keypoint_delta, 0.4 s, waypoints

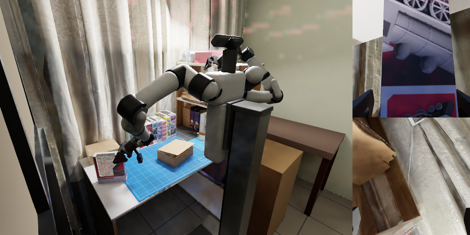R 221 96 1138, -52 62 59, -85 -40 -34, 89. L -327 531 806, -76 65 -7, 9 0 -100, 69. Camera 679, 0 34 94, 100 0 0

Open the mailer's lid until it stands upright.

L531476504499500497499500506
